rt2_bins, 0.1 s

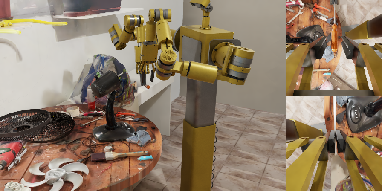R 290 -102 249, 4 27 -96, 98 -17 0, 4. L 316 39 317, -4 -26 -97, -98 17 0, 37. Camera 932 1679 863, -32 -88 -34, -94 34 0

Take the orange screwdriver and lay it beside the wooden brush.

0 128 128 128 128 128 128 255 128 125 120 128 128 128 151
